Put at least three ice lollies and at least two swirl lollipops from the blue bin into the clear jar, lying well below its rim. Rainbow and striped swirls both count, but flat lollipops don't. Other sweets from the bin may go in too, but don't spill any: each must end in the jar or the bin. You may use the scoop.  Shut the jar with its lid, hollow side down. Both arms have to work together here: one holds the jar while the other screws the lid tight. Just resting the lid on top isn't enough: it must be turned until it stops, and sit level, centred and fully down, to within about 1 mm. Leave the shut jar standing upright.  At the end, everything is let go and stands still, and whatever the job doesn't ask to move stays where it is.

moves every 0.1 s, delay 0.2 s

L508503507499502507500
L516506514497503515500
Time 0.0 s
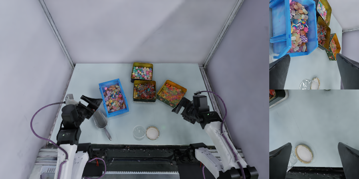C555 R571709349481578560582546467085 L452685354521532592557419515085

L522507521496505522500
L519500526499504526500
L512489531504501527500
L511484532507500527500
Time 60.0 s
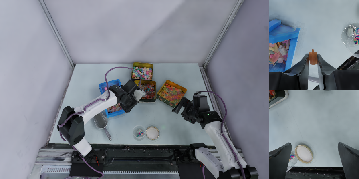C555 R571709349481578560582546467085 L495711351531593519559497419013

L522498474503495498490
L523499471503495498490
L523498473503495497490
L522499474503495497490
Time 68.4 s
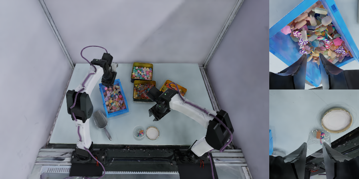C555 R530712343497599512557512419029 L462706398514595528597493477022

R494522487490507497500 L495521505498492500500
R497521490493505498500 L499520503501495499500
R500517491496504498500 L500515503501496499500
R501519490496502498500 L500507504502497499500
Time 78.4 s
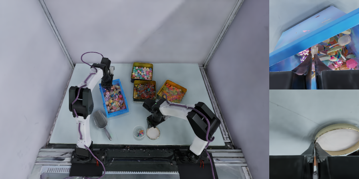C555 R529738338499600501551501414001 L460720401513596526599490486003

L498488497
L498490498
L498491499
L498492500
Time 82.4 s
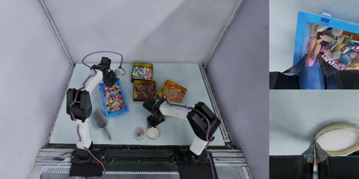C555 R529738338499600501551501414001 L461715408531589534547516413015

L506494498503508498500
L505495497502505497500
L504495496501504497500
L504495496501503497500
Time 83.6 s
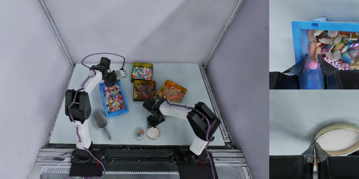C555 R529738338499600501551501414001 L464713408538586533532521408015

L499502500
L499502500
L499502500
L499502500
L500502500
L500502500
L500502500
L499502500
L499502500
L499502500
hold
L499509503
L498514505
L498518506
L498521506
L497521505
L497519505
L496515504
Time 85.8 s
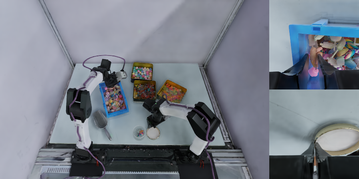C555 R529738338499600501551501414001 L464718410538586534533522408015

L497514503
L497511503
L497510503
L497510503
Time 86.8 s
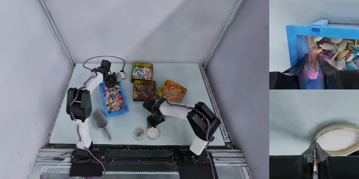C555 R529738338499600501551501414001 L464720411539586534533522408015

L498510499
L498510498497499502500
L498510498497499502500
L498510498497499502486
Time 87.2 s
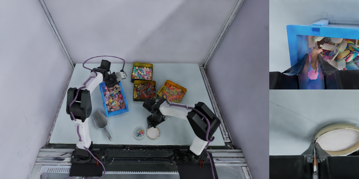C555 R529738338499600501551501414001 L463720411539585535533522408015

L498510498497499502486
L497509497497499502492
L497509495496499502494
L497509494496499502494
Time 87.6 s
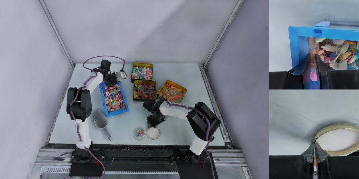C555 R529738338499600501551501414001 L464720412540585536533523408008

L497509494496499502494
L497509494496499502494
L497509494496499502494
L497509494496499502494
L497509494496499502494
L497509494496499502494
L497509494496499502494
L497509494496499502494
L497509494496499502494
R504490500 L498499492496499502494
R507480500 L498490490496499502494
R515468500 L498480489494499501494
R520457500 L498471487493500500494
R523448501 L497462488489500496494
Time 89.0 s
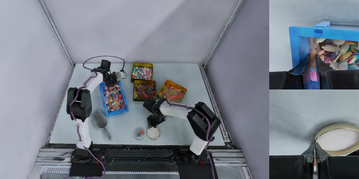C555 R530738337500600500550500414001 L464720412539585535533523408008

R525446500 L496458487487500492494
R520460497 L497464486485501491494
R513475495499497499500 L499473483486501492494
R506487494498497499500 L500477483488501493494
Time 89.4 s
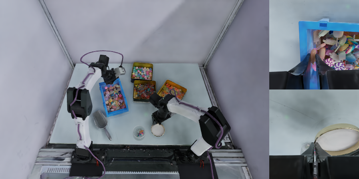C555 R536726339499600502548502413001 L462713413542586529534515407007

R502490496 L502478483490501494494
R500490499 L503477484491502494494
R498490500 L504477484491502493494
R498492501 L505480484492502494494
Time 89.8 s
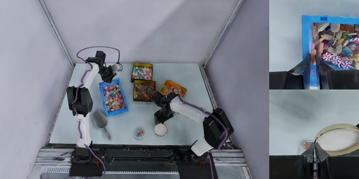C555 R539723338501600500549499413001 L460709412546586522535505407007

R499494500 L505483483493502495494
R499497499 L506485483494501497494
R499497499 L507485485496501497494
R499497500 L507485487497501497494
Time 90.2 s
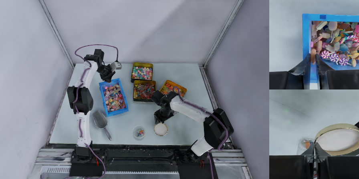C555 R539722338501600500551499414001 L460707412549586518535500406007

R498498501 L507485488498501497494
L506486490498501498494
L504487492
L502489495
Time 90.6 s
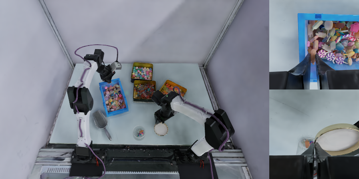C555 R539721338500600501551500414001 L460706410550585515534497406007

L502494496
L501497497
L501496499
L501496500
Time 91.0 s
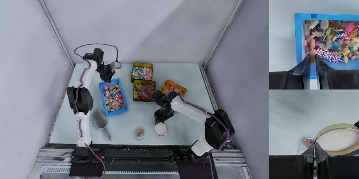C555 R539721338500600501551501414001 L461705409550585514534495406007

L501497500
L501496500
L501497500
L500497501
hold
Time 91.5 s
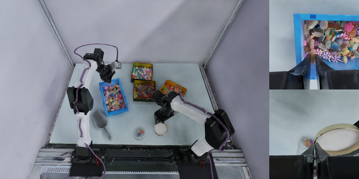C555 R539720338500600500551500414001 L461704408551585514534495406007

hold
L499502501
L499502501
L499502501
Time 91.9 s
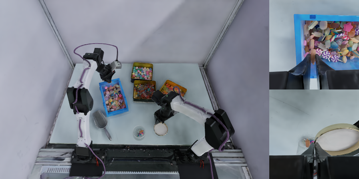C555 R539720338500600500551500414001 L461703408551585515534496406007

L499502501
L499502501
hold
hold
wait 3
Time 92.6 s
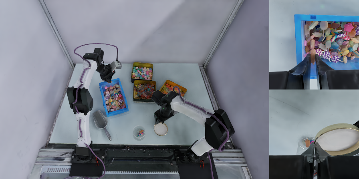C555 R539721338500600500551500414001 L461704409551585515534496406007

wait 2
R509494500502496498500 L507500487500499501495
R518487500504492496500 L515500475499497502495
R526481500506488494500 L523498464499496503495
R525480500506489494500 L521491477503497502495
R529477499507487493500 L520491480504496502495
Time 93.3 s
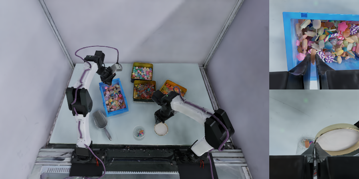C555 R540720338500600501553500415001 L463706402550586512535492407007

R532477498506485491500 L517497480503494503495
R536476497506484490500 L518504472500492504495
R531479497505486491500 L516502479501494504495
R530479497506486491500 L519498479502494503495
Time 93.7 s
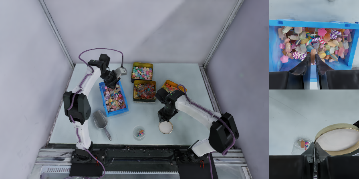C555 R547714339504600507563503422001 L470704391548587513538493408007

R531480497506485491500 L518498479502493504495
R533478498507484491500 L519502471500492504495
R528480498507487492500 L516501479500494504495
R524482499507486493500 L517500479501493503495
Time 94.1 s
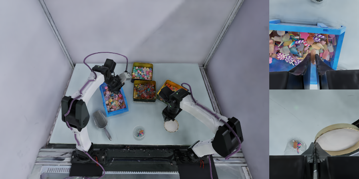C555 R552710339507599512570503429001 L476703382545588515541494409007

R522484499508485494500 L516501479501492504495
R522485500508484494500 L519504470500492505495
R519487500508487495500 L516501477500494504495
R516490500508486496500 L517502478501493503495
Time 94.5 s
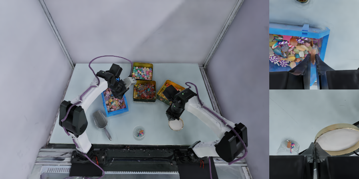C555 R557706339508598518578505438001 L482703373543589516544495410007

R513493500509485496500 L516505478501492503495
R512494500509484497500 L518509473500492504495
R511496502511482498500 L523509469500493504495
R509496504512481499500 L523510471501493503495
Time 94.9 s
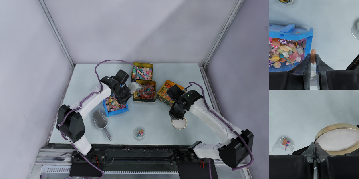C555 R560702339505596527586509450001 L489704361539591516547495412007

R507498505511483499500 L519512476502492503495
R505497505512482500500 L519514475502492503495
R503497506512481500500 L520514476502492503495
R502498505511482501500 L520513478502493502495
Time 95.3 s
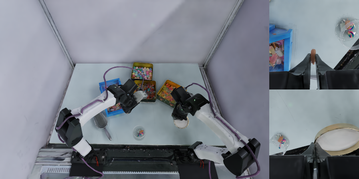C555 R562700339500593536593513465001 L496707349537592515549495413007

R501497506512482502500 L521513477502493502495
R500497506512481502500 L521513476503492502495
R500497506511482502500 L521512478503492502495
R499496506512481503500 L522513476503493502495
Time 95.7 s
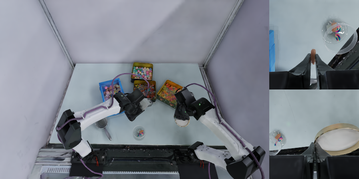C555 R563699339493590543596517480001 L502711339534593516551496414007

R498496506512481503500 L521514478503492502495
R497497506512481503500 L520516479502492503495
R496497506510485502500 L514515488502493503495
R496496507511482502500 L507514499502494503495
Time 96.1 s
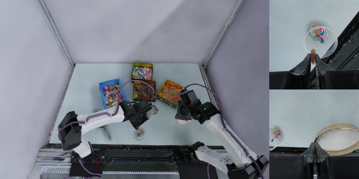C555 R564698340484586549598521496001 L509712328534592517553496415007

R497495507513479503500 L503512506502495503495
R497494507515476504500 L501511508502496504495
R496491507517473505500 L501511507502497504495
R494490507518471505500 L501511507502498504495
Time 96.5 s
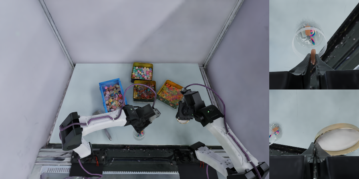C555 R565697341475582552597522511001 L511713325534592517555495417007

R493491507518470505500 L501509506502498503495
R492491507519469505500 L501504505
R491490506519468505500 L501500503
R490489506520468505500 L501499502
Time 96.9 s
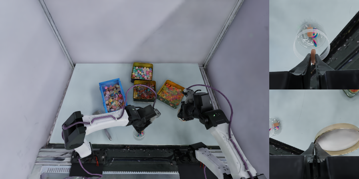C555 R566695342461574555591524533001 L511716327531593519557498418007

R490489505520468505500
R490490504520467505500
R490490503520467505500
R490491502520467506500
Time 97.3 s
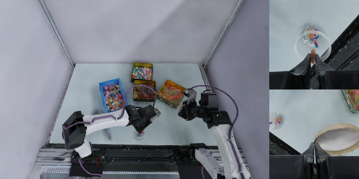C555 R566693343445564554580521556001 L511716327531593520557499418007

R490490499519467506500
R490488497519467506500
R490485497519468507500
R489481497521468507500
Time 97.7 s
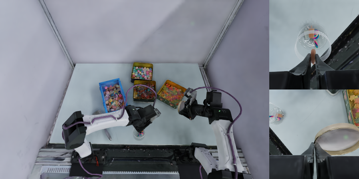C555 R567693345431557545563516576001 L511716327531593520557499418007

R489481496521469508500
R489484494517476507500
R489486493513484507500
R489488493509490506500
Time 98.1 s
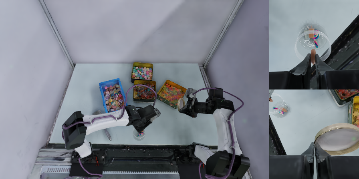C555 R567691347419549533541506591001 L511716327531593520557499418006

R491488494507494506500
R492489497505496505500
R493489498504498505500
R494490498503498505500
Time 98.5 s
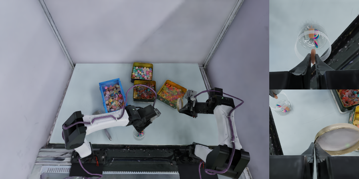C555 R565690345417547530534501594001 L511716327531593520557499418006

R496493499502499504500
R497495499
R499498499
hold
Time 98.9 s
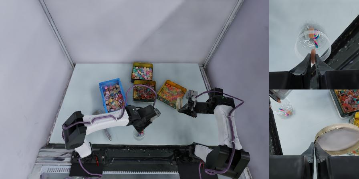C555 R564688345414542529533500595001 L511716327531593520557499418006

hold
hold
hold
hold
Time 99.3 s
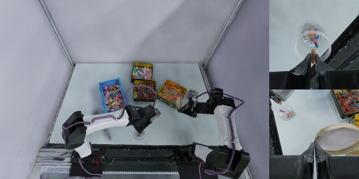C555 R564687345414542530532500595001 L511716327531593520557499418006

L499508502
L499518504
L498527504
L496537502
L496539500
L499537500
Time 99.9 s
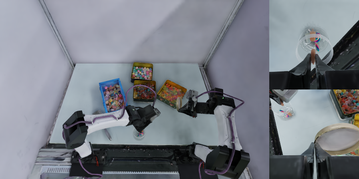C555 R564687345414542530533500595001 L511719328531593521558499418006

L501526500500501499514
L501516500501501499512
L500508500500501499510
L499506499
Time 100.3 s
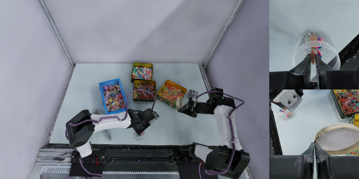C555 R564687345414542530533500595001 L511728329530593521558499418017

L496507498
L495507497
L495506497
L496504497
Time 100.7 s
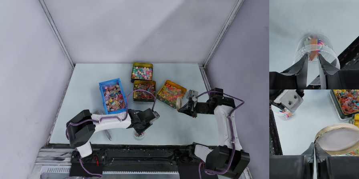C555 R564687345414542530533500595001 L511729329531593521557499418018

L499501498
hold
L500485499
L500470500
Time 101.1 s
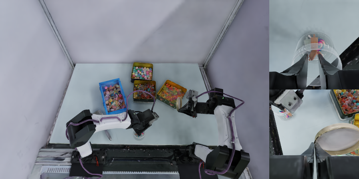C555 R564687345414542530533500594001 L510730328530593520557499418018

L500460500
L502447502500500495540
L499442503499499492540
L495448505497499486540
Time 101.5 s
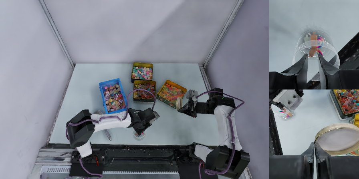C555 R564687345414542530533500594001 L511724329530593520557499418028

L495455508495499480530
L496463509494500476525
L498470507493500474513
L503472506493502473500
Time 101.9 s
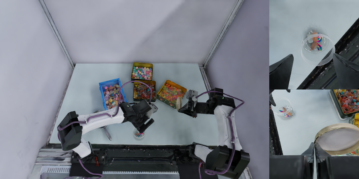C555 R564687345414542530533500594001 L509712333544588518559487421084

L507470506493503471500
L509468507494503469500
L509466507494503468500
L510464506495503467500
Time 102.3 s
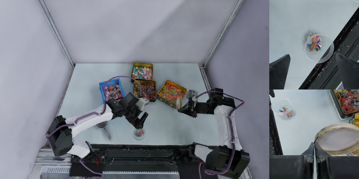C555 R564687345414542530533500594001 L507708336562577513557467425084

L511462507495503467500
R487502492501497504500 L511463505495503469500
R474504484502495508500 L510464504496503472500
R463504477502492511500 L510465502496503474500
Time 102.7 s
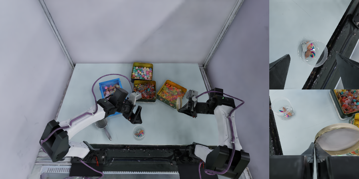C555 R564687345414542530533501594001 L507703340580560511548449429084

R468498484503493511500 L509470499498503480500
R467494487504493514500 L507470500498503481500
R465495488504493516500 L506470501498503480500
R457498481504490517500 L503470503497502479500
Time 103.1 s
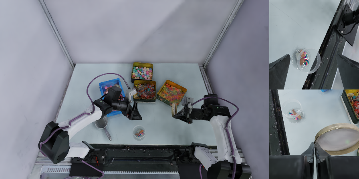C555 R556690337411537526528501596001 L508699342589545509538438431084

R465491487504492514500 L503473501498502482500
R466487491505493515500 L505472500498503482500
R464487491504493516500 L507471500498503482500
R458494484503491517500 L506472501496503481500
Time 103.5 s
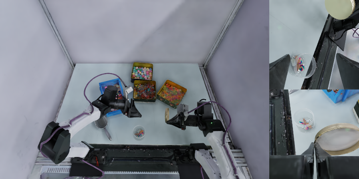C555 R546693330406527520521501598001 L508696344594534508531431435084

R456489487505492516500 L509475502493504481500
R459482498506496514500 L512479501491506482500
R464481505506500513500 L513484499491507484500
R473483509506503511500 L510485498493506487500
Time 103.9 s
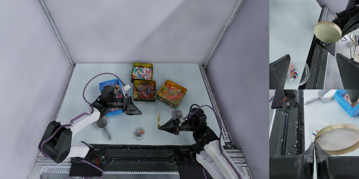C555 R534695322401515507508504600001 L510692345598520507520424438084

R478485511506504510500 L509484497494505489500
R481484512506503508500 L509484497495505490500
R481486510506502507500 L509487497495505492500
R483488508505502506500 L509491496495505493500
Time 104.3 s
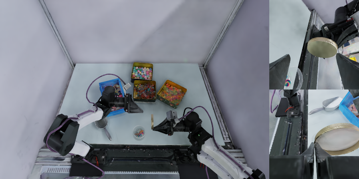C555 R526694322400508504504504600001 L513690346600509502509417444084

R485488507506501506500 L507492495495505494500
R487489506505501506500 L507492495496505494500
R487490506505501506500 L507493494496505495500
R487490504505501506500 L508494494496504495500
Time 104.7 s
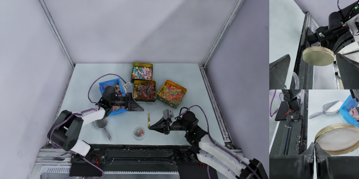C555 R522694323400506503504504600001 L515689347600504500504414449084

R489491504505501505500 L507494493497504496500
R493490504505501505500 L505494493498503497500
R495491504505502504500 L504495494499503498500
R496492503504502504500 L503496495499503499500
